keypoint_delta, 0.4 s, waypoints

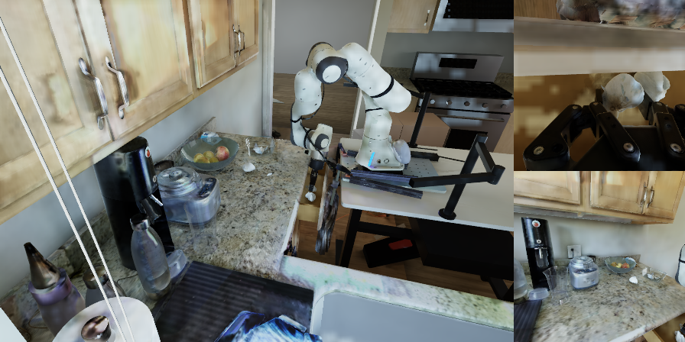R 293 882 1284, -16 96 -22, -20 -25 -95, 47. Camera 751, 0 52 86, 100 0 0

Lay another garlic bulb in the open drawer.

R508507502495491468511512544
